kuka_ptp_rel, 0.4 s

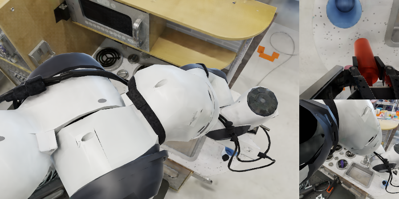R joints -32 60 2 -86 17 157 -49, 639 -368 89, 24 2 -97, -5 100 1, 33. Camera 212 -285 894, 41 24 -88, 50 -86 0

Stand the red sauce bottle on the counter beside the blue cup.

PTP_REL {A1 -0.11, A2 2.15, A3 0.15, A4 1.60, A5 0.00, A6 0.53, A7 -0.20}
GRIP(0.0)
